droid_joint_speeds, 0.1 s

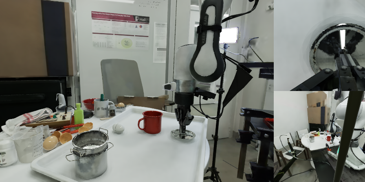R joints -23 40 -1 -139 -16 180 -42, 409 -150 32, -1 1 -100, -56 83 1, 2. Camera 330 511 309, 39 -90 -17, -92 -40 0

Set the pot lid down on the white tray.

[-0.02, 0.00, 0.00, 0.01, -0.10, -0.01, 0.08, 1.00]
